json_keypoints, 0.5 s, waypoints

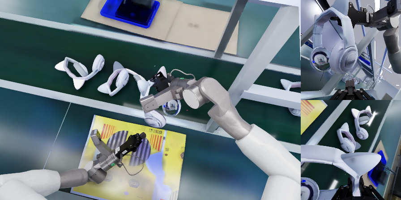R 538 115 288, 37 62 -69, 55 45 70, 13. L 361 113 167, 64 -65 41, -70 -28 66, 0. Camera 105 25 1091, 41 10 -91, 23 -97 0
{"right": {"points": [494.0, 40.9, 370.9, 529.1, 107.6, 276.0, 547.7, 122.7, 299.4]}, "left": {"points": [284.4, 191.0, 118.7, 354.1, 109.8, 174.0, 368.1, 115.4, 160.8]}}

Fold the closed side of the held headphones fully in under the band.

{"right": {"points": [494.7, 49.0, 310.9, 529.1, 114.3, 215.8, 541.5, 123.4, 228.7]}}
